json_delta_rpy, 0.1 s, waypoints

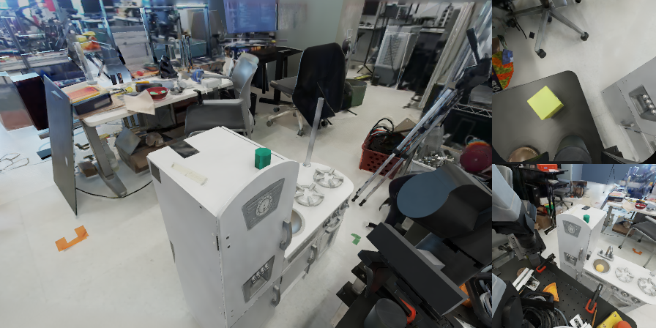R 203 188 608, 23 50 -83, 93 -37 3, 61. Camera 232 460 997, 59 -57 -57, -69 -72 1

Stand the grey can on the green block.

{"arm": {"position": {"x": 0.8, "y": 3.6, "z": -7.7}, "rotation": {"roll": -1.2, "pitch": 2.1, "yaw": 0.3}, "grip": 0.82}}
